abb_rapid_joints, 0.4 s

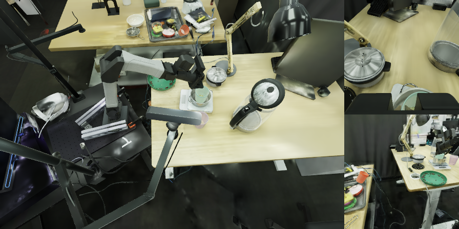R joints 12 106 73 3 8 -2, 513 86 108, 87 5 -48, 11 -99 9, 5. Camera 318 -453 831, 3 46 -89, 100 -6 0
MoveAbsJ [12.2,105.6,73.3,3.1,7.7,-1.6], vmax, fine, tool0;
g_MoveTo 5.2;

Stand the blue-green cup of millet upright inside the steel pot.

MoveAbsJ [12.1,105.5,73.1,3.1,7.9,-1.6], vmax, fine, tool0;
g_MoveTo 21.6;
